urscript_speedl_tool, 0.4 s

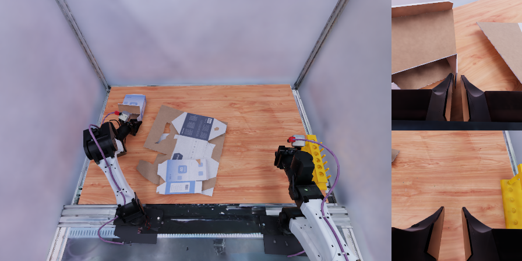R 350 823 399, 5 39 92, 100 -1 -5, 30. L -326 926 645, 50 10 86, 86 4 -50, 14. Camera 953, -2 85 53, 100 2 0

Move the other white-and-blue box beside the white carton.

speedl(in_tool([0.000, 0.000, 0.000, 0.00, 0.00, 0.00]), a=5) # right
rq_move(167) # right
speedl(in_tool([-0.005, -0.002, 0.046, 0.36, -0.29, -0.02]), a=5) # left
rq_move(215) # left
